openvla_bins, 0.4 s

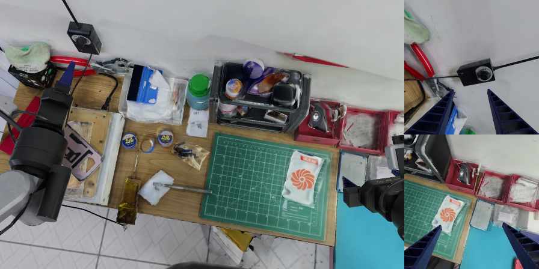R 346 85 781, -8 -31 95, 99 -15 4, 103. L -279 -130 799, 9 -88 46, 38 -40 -83, 57. Camera 961, 0 -27 -96

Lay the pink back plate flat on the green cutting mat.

128 128 128 128 128 128 255 118 152 135 81 98 131 168
